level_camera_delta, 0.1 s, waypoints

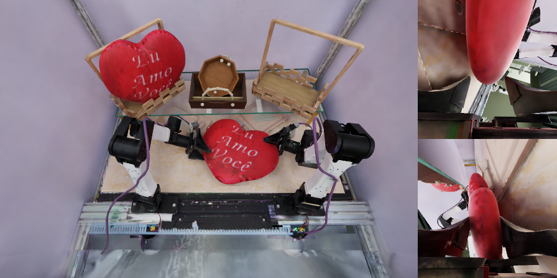R 237 804 412, -81 23 54, 19 97 -14, 65. L -48 805 364, 92 38 -9, 38 -93 -2, 88. Camera 863, -3 88 48, 100 4 0

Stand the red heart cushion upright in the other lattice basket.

R500500500499501499465 L525492502499505495501
